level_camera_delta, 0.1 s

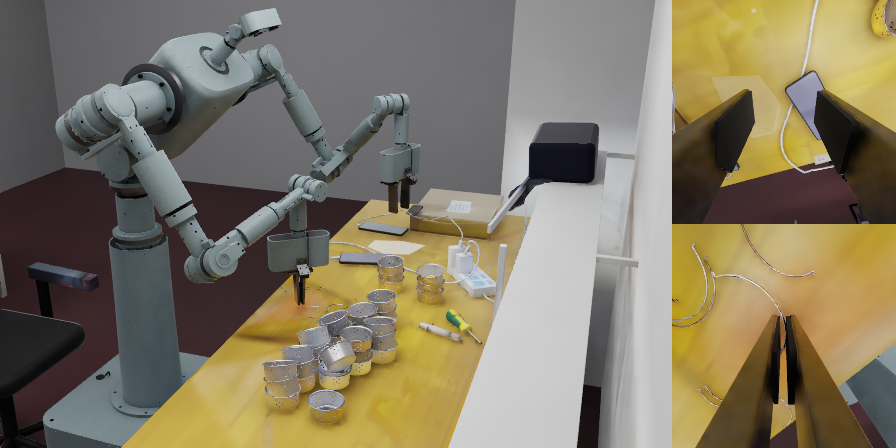R -94 852 1773, 0 100 -1, -95 0 -32, 4. L 186 715 2112, 0 100 -1, -64 -1 -77, 50. Camera 887, 0 34 94, 100 0 0

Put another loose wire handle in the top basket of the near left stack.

R500486501500500500496 L500500500500500500501
